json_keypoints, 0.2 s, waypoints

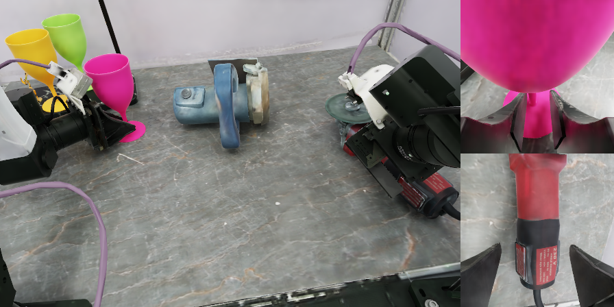R 197 -257 88, 73 -13 -67, 30 -82 49, 80. L 417 238 31, 65 -75 -8, -75 -66 1, 28. Camera -144 24 441, 73 -2 -68, -6 -100 -4
{"right": {"points": [108.8, -240.7, 168.5, 181.9, -215.7, 64.0, 211.4, -297.7, 112.8]}, "left": {"points": [338.9, 328.7, 40.1, 399.2, 222.6, 30.9, 435.7, 254.4, 30.6]}}

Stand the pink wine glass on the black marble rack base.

{"right": {"points": [108.9, -240.8, 168.6, 181.8, -215.6, 64.0, 211.5, -297.8, 112.8]}, "left": {"points": [341.0, 329.5, 42.0, 412.9, 233.3, 33.2, 427.8, 246.6, 33.2]}}
